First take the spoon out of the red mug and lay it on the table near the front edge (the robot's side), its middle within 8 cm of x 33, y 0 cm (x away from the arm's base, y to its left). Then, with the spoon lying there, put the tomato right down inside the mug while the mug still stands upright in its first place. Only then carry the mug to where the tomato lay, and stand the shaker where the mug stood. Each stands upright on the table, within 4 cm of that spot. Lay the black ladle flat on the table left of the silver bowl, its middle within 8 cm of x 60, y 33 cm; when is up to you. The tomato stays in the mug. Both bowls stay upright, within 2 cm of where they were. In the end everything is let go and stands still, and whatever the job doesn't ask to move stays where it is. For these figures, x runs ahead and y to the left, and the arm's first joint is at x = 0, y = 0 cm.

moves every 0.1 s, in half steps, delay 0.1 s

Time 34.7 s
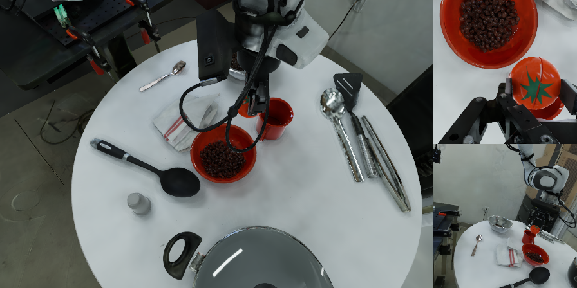C563 R520605332502600500493500600052e445476399

R578528526498518506490
R567526519500514506490
R561530513500514506490
R553532504498512506490
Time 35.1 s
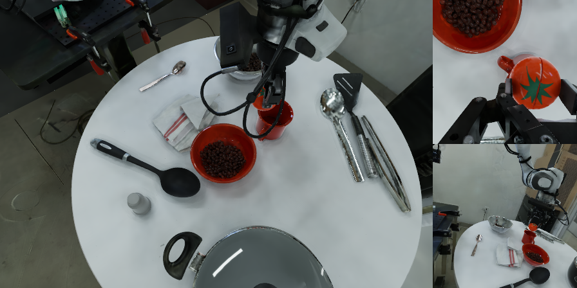C563 R529607338502600501500499600052e448479401

R546534500499512504490
R542534499499510504490
R538530498499508504490
R531524494499506504490
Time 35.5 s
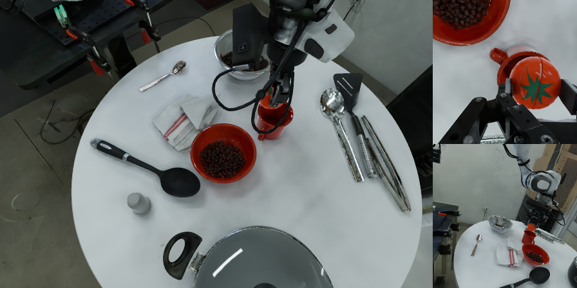C563 R533610341502600501504499600052e451482401

R527524491499506504490
R524526490499506504490
R522528489499506504490
R521530491499504504490
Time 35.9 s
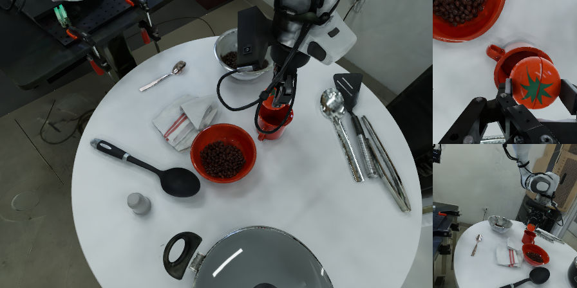C563 R534612341501600501505499600052e452484401

R521530491499504504490
R520524489
R520520489
R518516486
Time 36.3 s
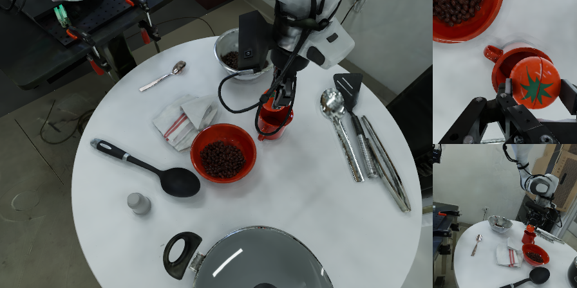C563 R535614342501600501505499600052e453486401

R518512486
R516512488
R516512488
R513510489
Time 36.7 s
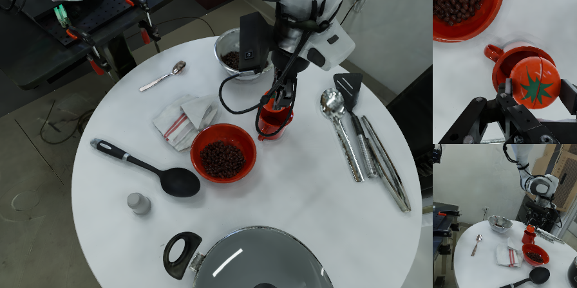C563 R535615342501600501506499600052e454487401

R513506489
R511498491
R508494494
R503492497
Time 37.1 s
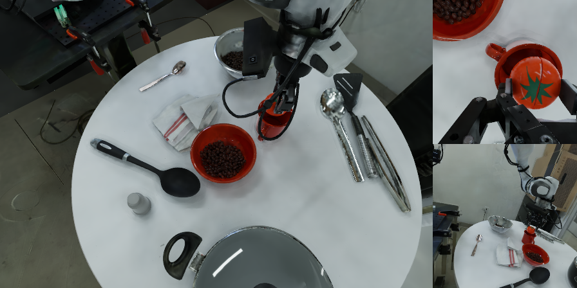C563 R537616340500600500507500600052e455489400

R500494500
R498498501
R497500503
R495500503
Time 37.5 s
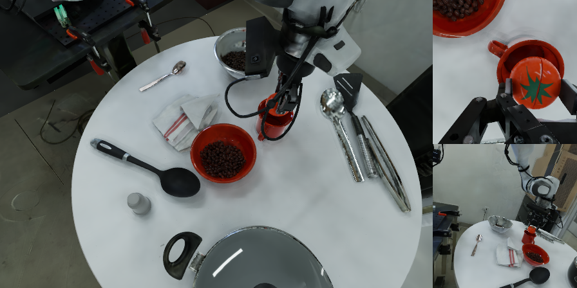C563 R537616340500600500507500600052e455489400

R495500503
R497500503
R497500503
R495500503
R495500503
R495500503
R497498503
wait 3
R498512499
R496528499
R498526499
R501534496
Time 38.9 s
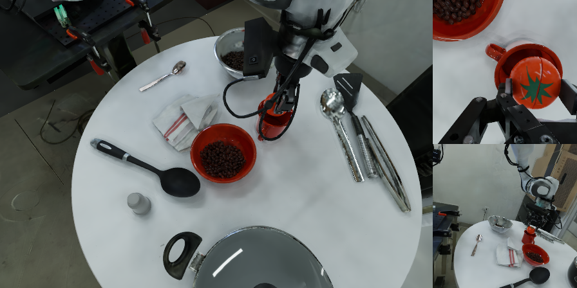C563 R536618341499600501507499600052e455490400

R508538494
R508540494
R510538492
R511536491
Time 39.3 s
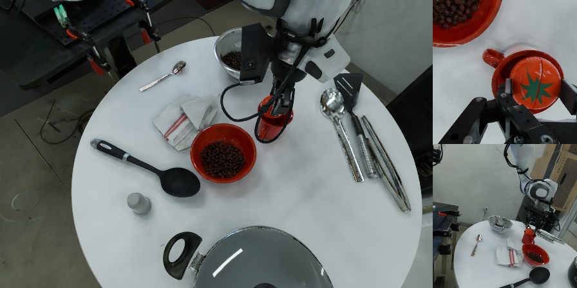C563 R535621341498600501507499600052e456491400

R513530489
R513530489
R515530490
R516528488
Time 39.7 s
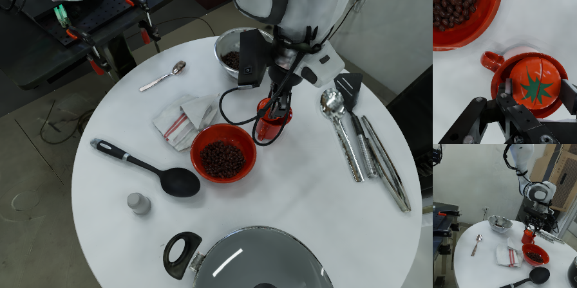C563 R535624342498600501507499600052e456493399

R516524488
R518518486
R518514486
R518512486
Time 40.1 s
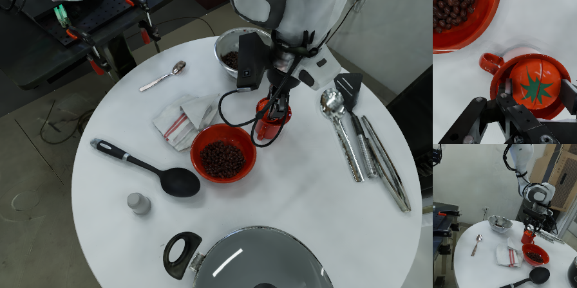C563 R534626342498600501507499600052e456494399

R518510486
R516510488
R513510491
R508506494
